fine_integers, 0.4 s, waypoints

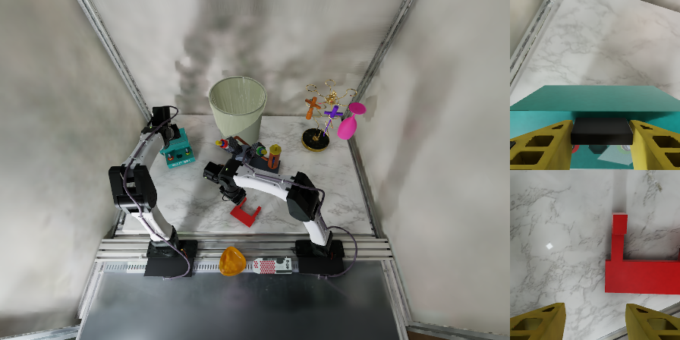R 195 59 106, 10 1 -100, -58 -81 -6, 39. L 479 364 181, 64 25 -73, 37 -93 1, 36. Camera -172 -11 952, 51 -2 -86, 0 -100 2
19457,5894,10554,-29527,9477,-1399,3899,47870,36403,18096,-27541,-5313,-10936,3603

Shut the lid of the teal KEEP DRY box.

19059,5605,9326,-30105,9643,-1022,4016,46855,35698,15366,-28122,-5277,-9746,3450
